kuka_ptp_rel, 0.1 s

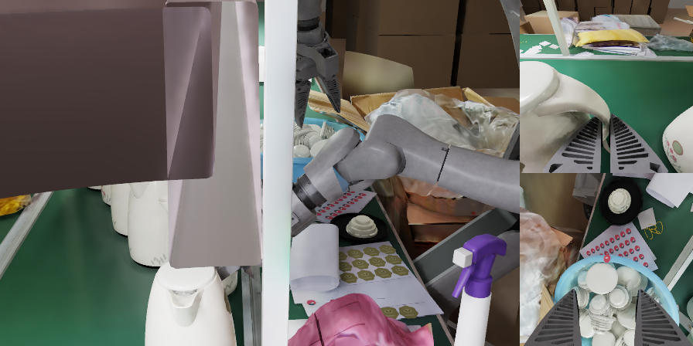R joints 73 -41 -161 -125 34 -26 61, 351 -318 236, -16 -22 -96, 90 36 -24, 98. L joints 63 46 13 -110 -71 46 38, 642 302 138, 76 2 -65, 2 -100 -1, 12. Camera 577 1222 714, -5 -92 -38, -100 5 0

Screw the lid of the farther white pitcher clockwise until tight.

R: GRIP(98.5)
L: PTP_REL {A1 0.00, A2 -0.10, A3 0.24, A4 0.26, A5 0.39, A6 -0.30, A7 -0.24}
L: GRIP(0.0)
